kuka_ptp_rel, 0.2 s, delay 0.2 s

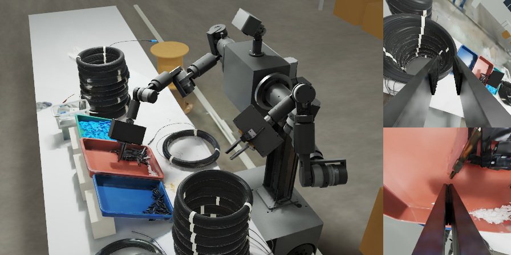R joints 165 -111 30 22 56 -52 -59, 630 -34 94, 44 42 -79, -88 0 -48, 0. L joints -18 16 108 113 -101 -129 109, 335 491 419, 77 -3 -64, 32 -84 43, 18. Camera 830 1476 1274, -28 -78 -56, -94 34 0

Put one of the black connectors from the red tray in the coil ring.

R: PTP_REL {A1 0.52, A2 -0.61, A3 -0.07, A4 -1.25, A5 -0.20, A6 -0.65, A7 3.53}
R: GRIP(20.0)
L: GRIP(17.5)
